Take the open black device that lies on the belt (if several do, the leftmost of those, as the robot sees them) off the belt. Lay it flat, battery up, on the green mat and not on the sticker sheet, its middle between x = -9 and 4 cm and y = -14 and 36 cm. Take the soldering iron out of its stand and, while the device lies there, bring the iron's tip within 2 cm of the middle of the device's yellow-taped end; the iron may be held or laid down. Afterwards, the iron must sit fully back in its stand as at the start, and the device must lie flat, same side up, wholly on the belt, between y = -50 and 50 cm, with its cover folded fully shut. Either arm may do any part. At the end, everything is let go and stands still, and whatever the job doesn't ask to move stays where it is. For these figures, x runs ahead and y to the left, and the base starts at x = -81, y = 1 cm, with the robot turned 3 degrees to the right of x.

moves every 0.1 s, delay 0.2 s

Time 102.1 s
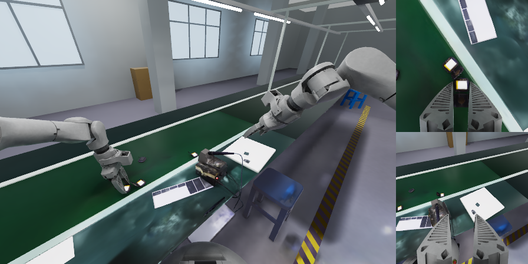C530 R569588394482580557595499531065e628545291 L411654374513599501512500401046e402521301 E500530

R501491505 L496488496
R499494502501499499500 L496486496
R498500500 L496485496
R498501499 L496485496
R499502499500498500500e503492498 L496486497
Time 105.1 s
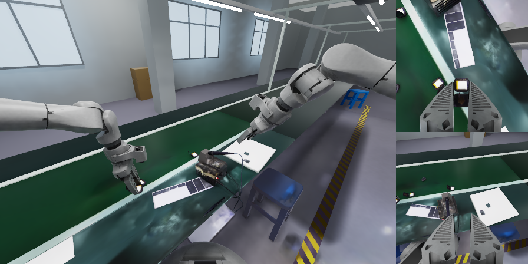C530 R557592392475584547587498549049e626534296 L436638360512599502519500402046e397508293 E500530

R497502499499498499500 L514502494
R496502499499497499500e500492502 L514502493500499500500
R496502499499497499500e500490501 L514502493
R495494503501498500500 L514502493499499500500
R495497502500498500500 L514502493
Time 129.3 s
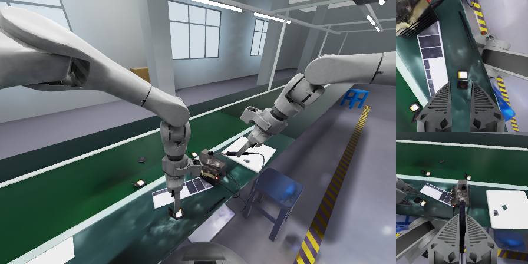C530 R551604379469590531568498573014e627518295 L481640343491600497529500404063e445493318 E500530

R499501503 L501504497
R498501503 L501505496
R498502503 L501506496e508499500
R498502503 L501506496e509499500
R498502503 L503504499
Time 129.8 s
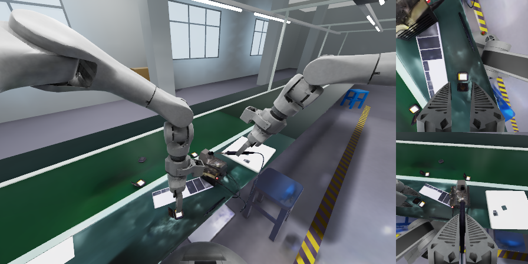C530 R551604380469590531568498573014e627518295 L481642343490599496530500405063e448494319 E500530

R497501503 L501504499
R497501503e497495503 L501506498
R497501503 L501507498
R496497505 L501507498
R497498503 L500505498
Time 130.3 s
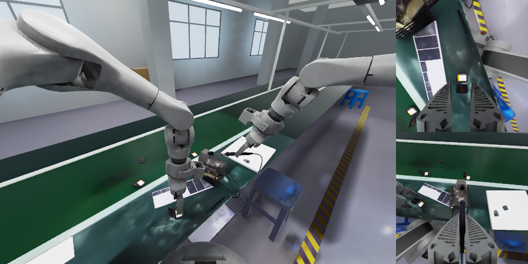C530 R550606381469590531568498573014e626517297 L482644343490599497530500404063e450494319 E500530

R498499501 L500503498
hold
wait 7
R499500501 L500504500
L501508500500499501500
R499500501 L501510500
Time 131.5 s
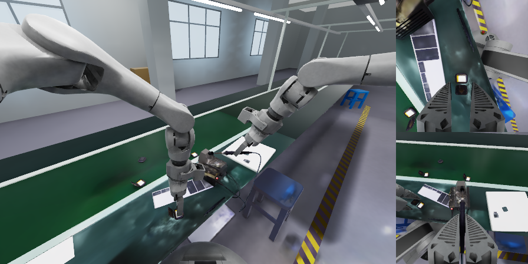C530 R549606382469590531568498573014e625517297 L482646342490599496530499404063e451496320 E500530

R499500502 L501509499
R499500502 L501506499
R499501501 L500505500
L500506501
R499500502 L500506501
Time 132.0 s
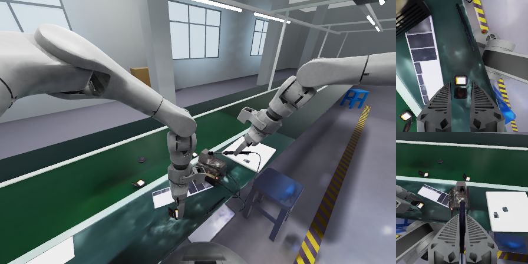C530 R549606382469590531568498573014e625517298 L483650342489599496530500405063e452499321 E500530

R499500502 L500506502
L499505502
R499500501 L499505503
R499500502 L499505503
R499500502 L500504502
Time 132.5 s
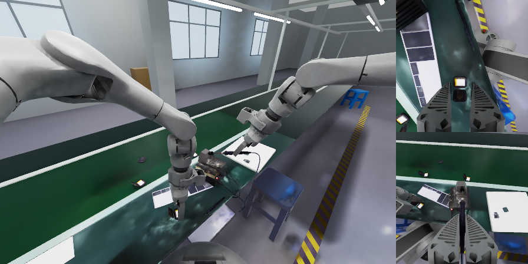C530 R548606383469590531568499573014e625517298 L483652341489599496531499405063e453501321 E500530

R498501502 L499504502
R498501503 L499505503
R498501504 L499505503
R499501502 L500503502
R498501502 L500503503
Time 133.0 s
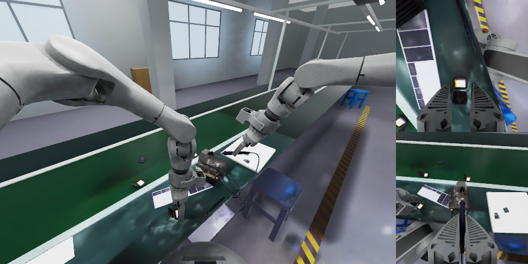C530 R548607384469590531568498573014e624517299 L483655341489599496531499405063e453502322 E500530

R497502503 L499504503
R497502504 L499503503
R499501502 L499501503501500500495
L500500502501500500495
L500500501500500500492
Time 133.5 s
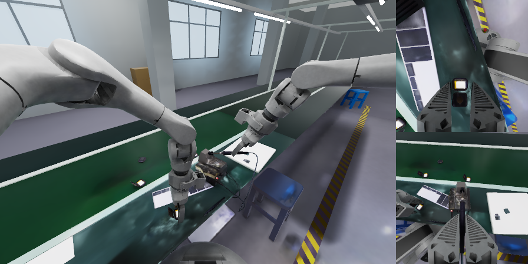C530 R547608384469590531568499573014e623517300 L483656342489599496531500405061e453503322 E500530

L500500500499500500492
L500500500500500500492
L499500501500500500492
L500500499500500500492
L500500500500500500492
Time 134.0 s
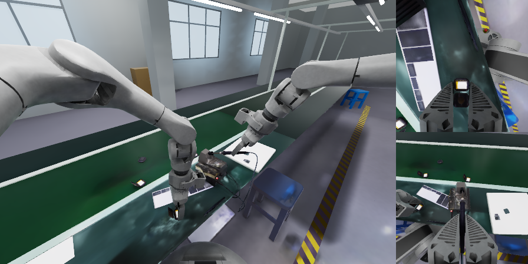C530 R547608384469590531568498573014e623517300 L483656342489599496531500405047e453503322 E500530

L500500500500500500495
L500500500500500500495
L500500500500500500506
hold
hold
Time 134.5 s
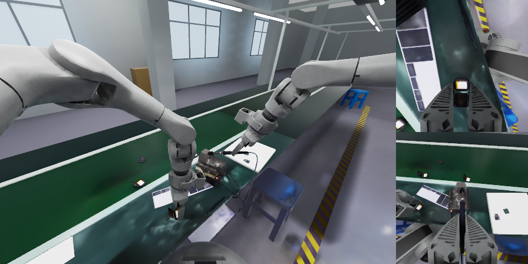C530 R547608384469590531568498573014e623517300 L483656342489599496531500405046e453503322 E500530

hold
L500494500
L500488500
L500484500
L500485501
L498486501
L497485501
L497484502
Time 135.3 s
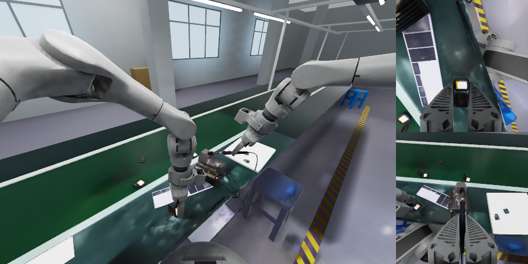C530 R547608384469590531568498573014e623517300 L482650342489599496531500405046e452499321 E500530

L497484502
L496484502
L496483502
L497487502
L493492504500499500500
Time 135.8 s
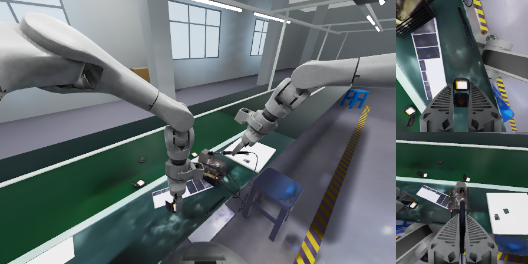C530 R547608384469590531568498573014e623517300 L481643342489599496531499405046e449494319 E500530

L488495505
L485496507
L485496506501499500500
L485495506
L486495507e495494497
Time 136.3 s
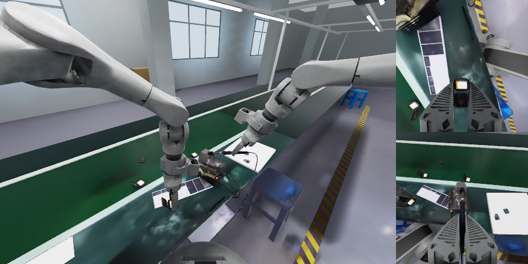C530 R547608384469590531568498573014e623517300 L476641344489599496532499405046e446492318 E500530

L488496508500499500500e496494497
L492496508
L490498507
L487498507
L487498507501499500500
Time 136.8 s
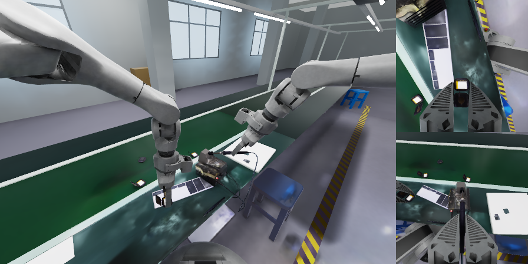C530 R547608384469590531568498573014e623517300 L469640346489599495533499406046e443490316 E500530

L487499507
L487499507
L487499507500499500500
L487499507
L487499508
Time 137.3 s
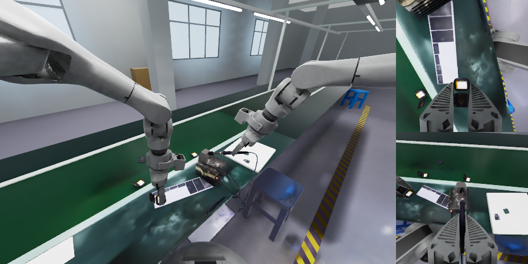C530 R547608384469590531568498573014e623517300 L462640348489599495535499406046e439490316 E500530

L487498508501499499500
L487498508
L487498508
L487498508501499500500
L486498509
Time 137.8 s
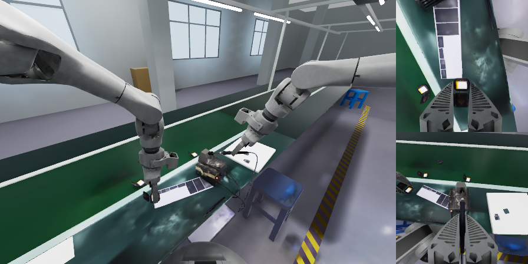C530 R547608384469590531568498573014e623517300 L455640351489599495536499407046e436490314 E500530

L486499509
L487499508501499500500
L487498508e490502497
L492498506e492502498
L491500503
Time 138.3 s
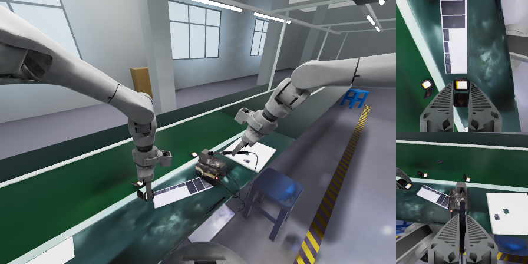C530 R547608384469590531568498573014e623517300 L449639354489599496537500407046e433490314 E500530

L488500504500499500500
L486500507
L486499508
L487498508501499500500
L487498508
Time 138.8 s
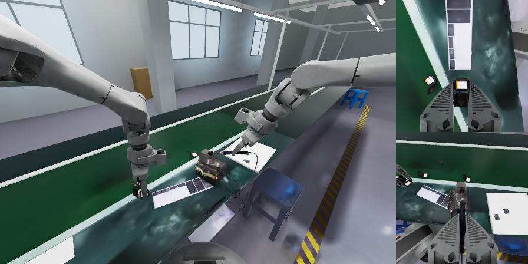C530 R547608384469590531568498573014e623517300 L443640355489599495538499408046e429491313 E500530

L486499508
L487499508500499499500
L487498508
L486498508
L486498508501499500500
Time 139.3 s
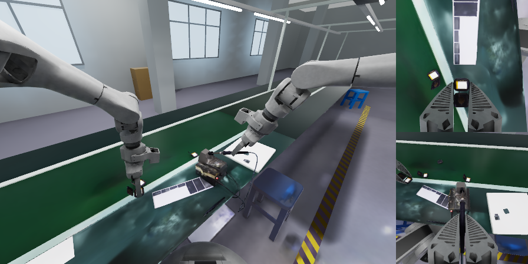C530 R547608384469590531568498573014e623517300 L436640358490599494540499408046e427491312 E500530

L486498508
L486498508
L487499508
L487499508501499500500e492504498
L486499507e492504498
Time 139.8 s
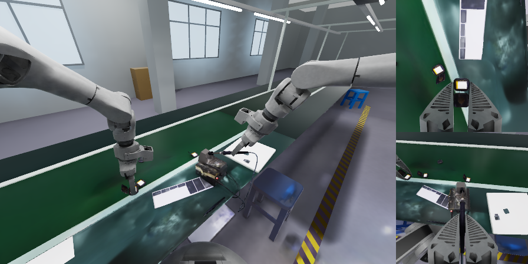C530 R547608384469590531568498573014e623517300 L429639361490599494541499409046e425492311 E500530

L490500502
L491500504
L488500506500499500500
L486500506
L486500506
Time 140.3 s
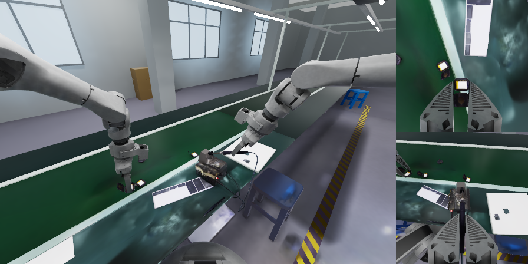C530 R547608384469590531568498573014e623517300 L423639363490599495543499410046e423493311 E500530

L486500506
L486500505
L486500505500499500500
L486500506
L491501504
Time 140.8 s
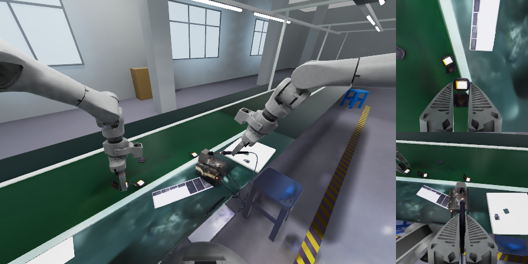C530 R547608384469590531568498573014e623517300 L416639366490599494544499410046e422494311 E500530

R499500501 L491501503
R498501502 L488501504500499500500
R498501502 L485502506e493507499
R498501503 L485502506e493508499
R498501503 L485503503
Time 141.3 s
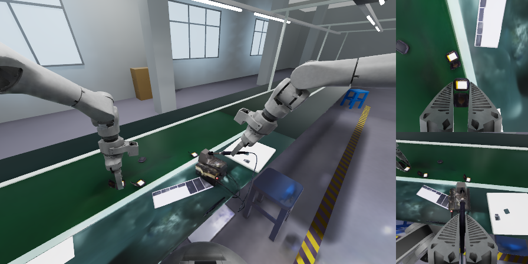C530 R546608384469590531568498573014e623517300 L411639368490599495545500411046e421496311 E500530

R498501503 L486502504
R498501503 L485502505500499500500
R498501503 L487501505
R497501504 L490506503
R496502506 L492511502
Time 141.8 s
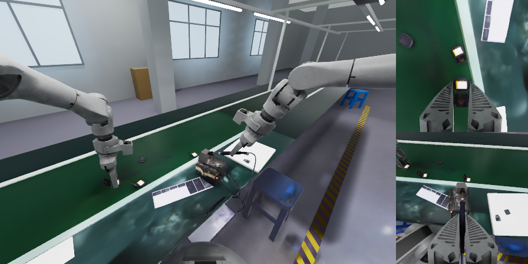C530 R545609385469590531568498573014e622518301 L404640370490599494547499412046e420500311 E500530

R495503506 L493514502
R495503505 L494513503
R496502505 L494511502
R496502505 L497510501
R496502504 L499510501
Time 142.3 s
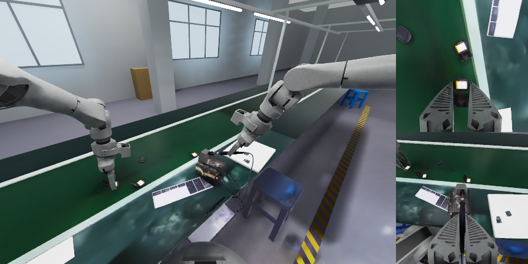C530 R543610387469590531568498573014e620518303 L400645371490599494547499412046e420504313 E500530

R497502504 L500510502
R497502504 L500509502
R497501503 L501508502
R498501503 L501507502
R498501503 L501506501
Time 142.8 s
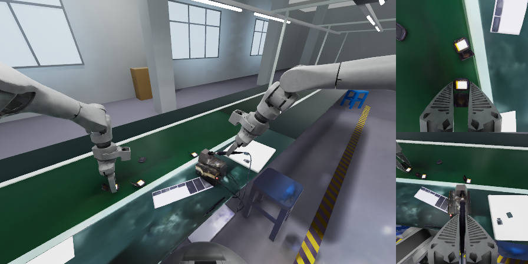C530 R542611389469590531568498573014e619518305 L400650371490599494547499412046e421507314 E500530

R498501503 L501505501
R498501503 L502505502
R498501504 L502505502
R497501504 L502505502
R497502504 L502505502
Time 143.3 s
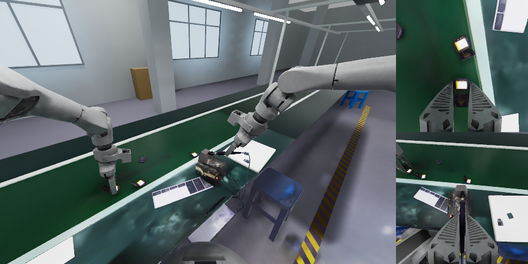C530 R541612390469590531568498573014e618519306 L399653371490599494546499411046e421509315 E500530

R497502504 L502505502
R497502504 L502505501
R497501503 L502504501e497504499
R497501503 L502504502
R497502504 L497505498
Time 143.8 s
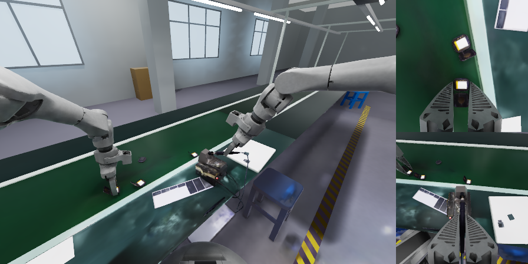C530 R540613391469590531568498573014e617519307 L401655372491599495546500411046e421511315 E500530

R497502504 L498505499
R498501503 L499503500
R499500502
hold
L500500502501500500518
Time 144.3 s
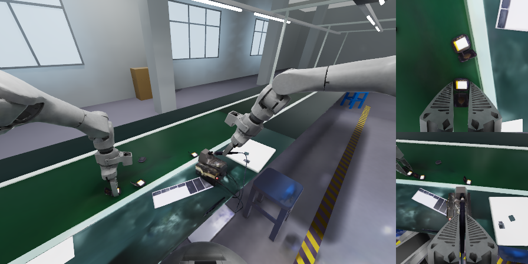C530 R539614392469590531568498573014e616520308 L400656371491599494547499412046e421513315 E500530

L500500502501500500518
L500499500500500500511
hold
hold
hold
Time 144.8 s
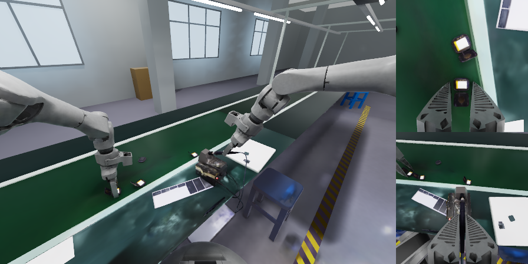C530 R539614392469590531568498573014e615520308 L400657371490599494547499412063e420512315 E500530

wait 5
L496497498
L492493495
L490491495
L493493497
L492496497
L490499495
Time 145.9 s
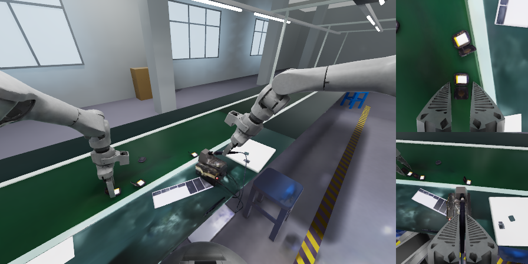C530 R538614392469590531568498573014e615520308 L396654369490599494547499412063e418510313 E500530

L488499494
L488499494
L488499494
L492500495
L492500495
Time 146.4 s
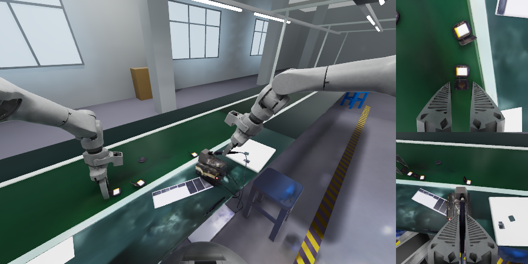C530 R538614392469590531568498573014e615520308 L390653366490599494547500412063e415509311 E500530

L489500495
L488500494
L493500497500501500495
L499500499500501500495
L501500500500500500492e496501497
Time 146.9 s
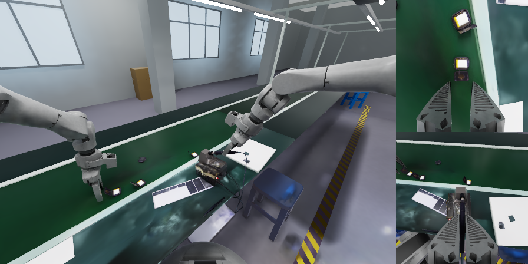C530 R538614392469590531568498573014e615520308 L385653363490599494546499411061e412509309 E500530

L500500501501500500492e496501497
L499502497500499500492
L501501499500500499492
L502499503500500499492
L501500501500500500492
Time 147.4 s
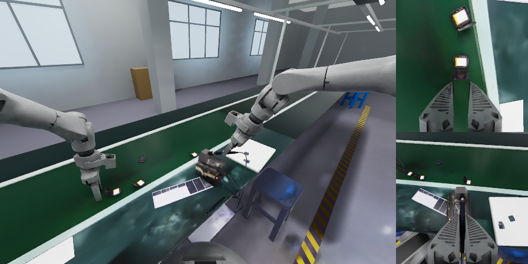C530 R538614392469590531568498573014e615520308 L385653363490599494546500411044e411509308 E500530

L500501499500500500492
L500501499500500500492
L499500500500500500492
L499500500500500500492
L499500500500500500492
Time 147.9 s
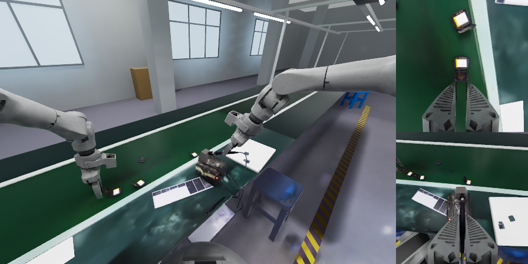C530 R538614392469590531568498573014e615520308 L386653363490599494546499411027e411509308 E500530

L500500500500500500492
L500500500500500500492
L500500500500500500493
L500500500500500500494
L500500500500500500495
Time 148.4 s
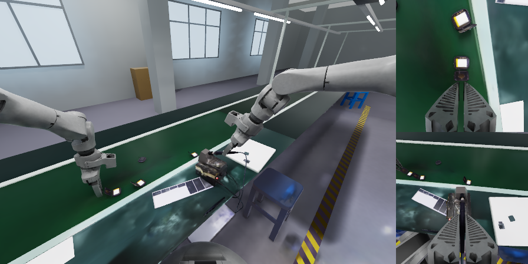C530 R538614392469590531568498573014e615520308 L385653364490599494546500411011e411509308 E500530

L500500500500500500495
hold
hold
hold
hold
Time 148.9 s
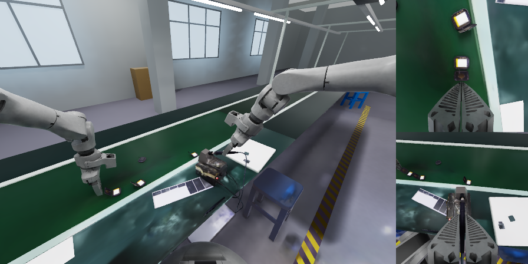C530 R538614392469590531568498573014e615520308 L385653364490599494546500411000e412509308 E500530

R499501500 L505497502
R498502501 L509494505
R497502502 L512492507
R497502502 L514492507
R498501501 L510494504
R499501502 L510495504
R498502502 L512495505
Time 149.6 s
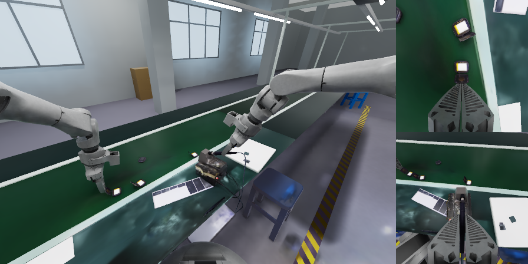C530 R537614393469590531568498573014e614520309 L390650366490599495546500411000e413507309 E500530

R498502501 L510496504
R498501502 L509497504
R498501502 L510498505
R498501501 L510499504
R498501501 L508502502
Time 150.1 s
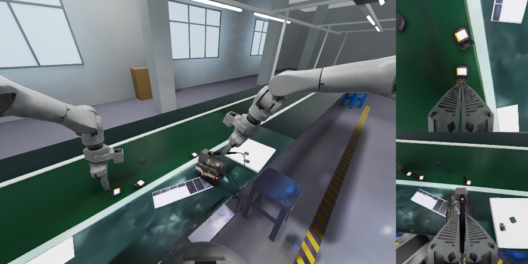C530 R537615394469590531568498573014e614520309 L394649369490599495546500411000e415507310 E500530

L508504502
L507504502
L506504502
L505504502
L504505502
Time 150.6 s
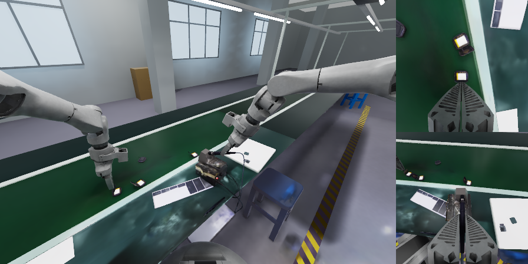C530 R536615394469590531568498573014e613520310 L398650370490599494546500411000e417508312 E500530

L503505502
L503505501
L504504501
L503503501
L502504501
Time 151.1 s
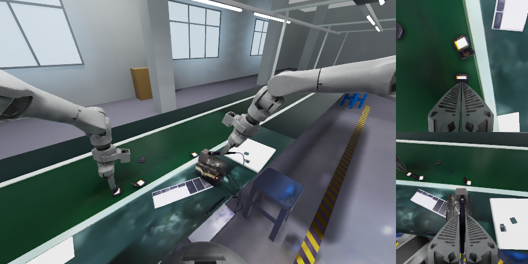C530 R536615394469590531568498573014e613520310 L399652371490599494546500411000e418509313 E500530

L503504501
L504505501
L503505501
L502504500
L502502500
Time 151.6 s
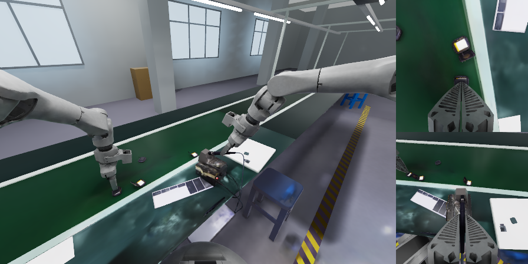C530 R536615394469590531568498573014e613520310 L400654371490599494546500411000e419510314 E500530

L501502500
L501502500
L501503500
L501503501
L501503500
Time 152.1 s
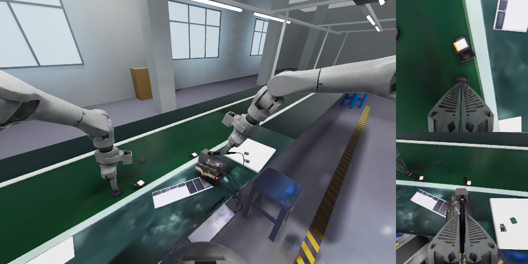C530 R536615394469590531568498573014e613520310 L400655371490599494546500411000e420511314 E500530

L502502500
L503501501
L503501501
L502501500e497502498
L502501500e496502498
L500502497
L499501498
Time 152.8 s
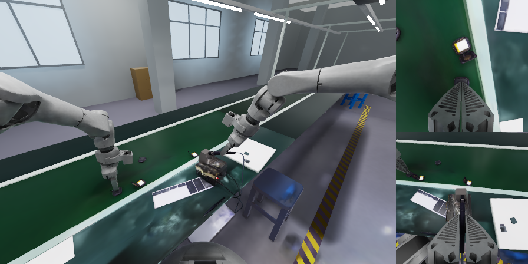C530 R536615394469590531568498573014e613520310 L401655372490599495546500411000e419512314 E500530

L499501498
L499501498
L499501498
L499501498
L499501498
hold
L499501499
L499502499
L500502499
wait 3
